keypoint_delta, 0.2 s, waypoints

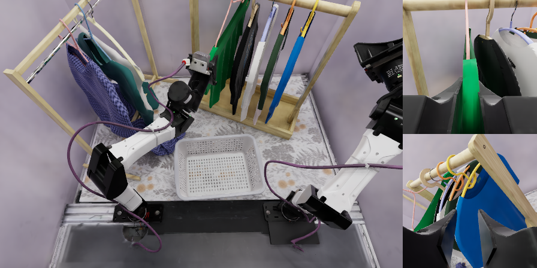R 406 379 477, 0 -7 100, 76 65 5, 30. L 29 485 586, 38 -43 82, 91 2 -42, 14. Camera 943, -2 86 52, 100 2 0

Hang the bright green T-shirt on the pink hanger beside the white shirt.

R500501500497497501504502501 L504532520486511512511512499
